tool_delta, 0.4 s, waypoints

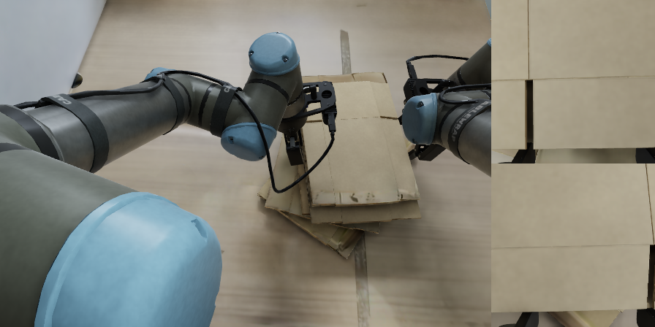R 351 727 408, -26 97 -1, -3 0 100, 87. L 110 727 400, 25 97 1, 3 0 -100, 88. Camera 796, -1 90 43, 100 1 0

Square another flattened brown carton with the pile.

R505497506499501501501 L498498503499501502500
